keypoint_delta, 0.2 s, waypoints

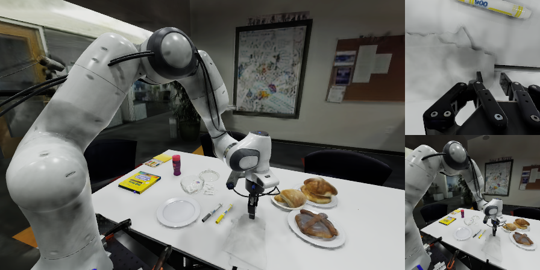R 199 527 616, 0 100 0, 40 0 92, 36. Camera 552, 0 29 96, 100 1 0

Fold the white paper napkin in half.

R500506500502499505499499496
